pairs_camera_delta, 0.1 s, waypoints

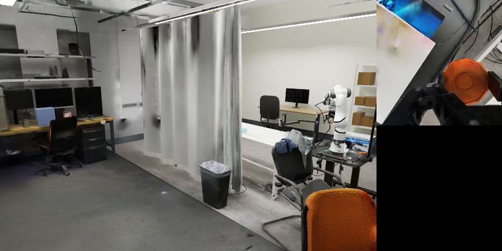R 1861 -43 3381, -4 99 10, -97 -6 23, 60. Camera 967, 0 -98 -22

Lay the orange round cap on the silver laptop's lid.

position x=+153 y=+76 z=-23 rotation rx=-3.7 ry=+7.2 rz=+2.0 grip=-20
